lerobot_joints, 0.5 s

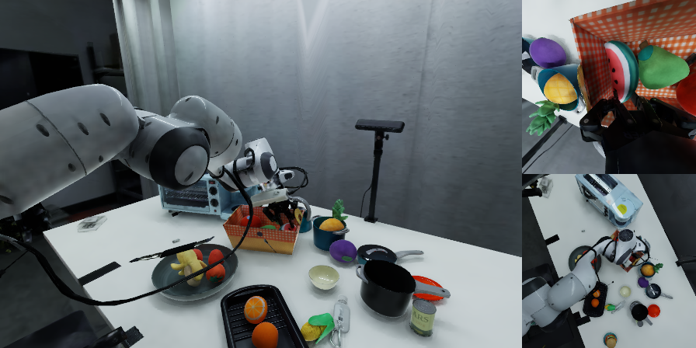R joints 2 68 16 -55 -38 128 7, 815 104 51, 22 -22 -95, -35 89 -28, 36. Camera 110 -418 499, 71 65 -27, 66 -75 -5
{"j1.pos": 1.7, "j2.pos": 67.9, "j3.pos": 16.4, "j4.pos": -55.0, "j5.pos": -38.2, "j6.pos": 128.2, "j7.pos": 7.1, "grip.pos": 41}

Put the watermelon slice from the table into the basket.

{"j1.pos": 1.6, "j2.pos": 64.8, "j3.pos": 16.3, "j4.pos": -57.9, "j5.pos": -38.1, "j6.pos": 127.8, "j7.pos": 7.6, "grip.pos": 58}
